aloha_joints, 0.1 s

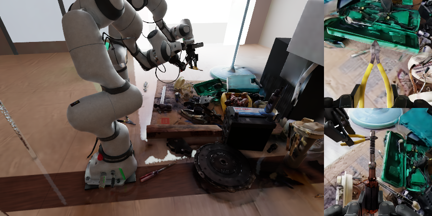R joints -62 -25 115 -128 -7 179 41, 428 222 229, 62 34 -70, 48 -88 0, 23. L joints -8 9 23 -124 -36 133 95, 578 398 167, 19 -35 -92, -84 -55 3, 50. Camera 99 -827 642, 14 81 -56, 98 -17 0
[-0.136, 0.165, 0.393, -2.160, -0.630, 2.319, 1.658, 0.56, -1.089, -0.441, 2.008, -2.239, -0.122, 3.121, 0.714, 0.25]

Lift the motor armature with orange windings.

[-0.122, 0.351, 0.364, -2.095, -0.701, 2.456, 1.660, 0.12, -1.084, -0.443, 2.002, -2.239, -0.122, 3.120, 0.715, 0.00]
